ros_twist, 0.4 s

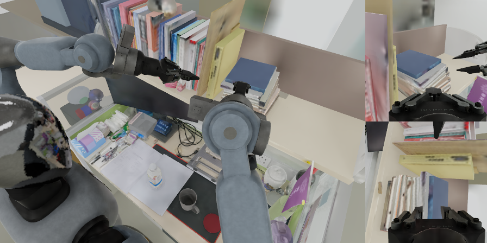R 505 -259 671, 87 27 -42, 40 12 91, 32. L 477 -124 676, 66 -66 -36, -71 -71 1, 0. Camera 27 -409 1055, 54 41 -74, 60 -80 0

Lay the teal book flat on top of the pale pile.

right_twist: {linear: {x: 0.001, y: 0.001, z: 0.000}, angular: {x: 0.00, y: 0.00, z: 0.00}}
right_gripper: {position: 0.032}
left_twist: {linear: {x: 0.000, y: 0.000, z: 0.001}, angular: {x: 0.00, y: 0.00, z: 0.00}}
left_gripper: {position: 0.000}
